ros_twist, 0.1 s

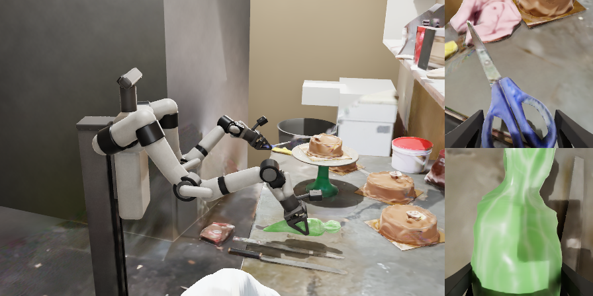R 670 -236 60, 54 -5 -84, -8 -100 1, 54. L 559 441 111, 82 22 -53, 26 -96 0, 58. Base. Camera 479 -1684 871, -6 94 -34, 100 6 0

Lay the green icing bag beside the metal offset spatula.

right_twist: {linear: {x: 0.050, y: 0.254, z: -0.029}, angular: {x: 0.03, y: 0.07, z: -0.15}}
right_gripper: {position: 0.051}
left_twist: {linear: {x: 0.000, y: 0.000, z: 0.000}, angular: {x: 0.00, y: 0.00, z: 0.00}}
left_gripper: {position: 0.043}
cmd_vel: {linear: {x: 0.000, y: 0.000}, angular: {z: 0.00}}
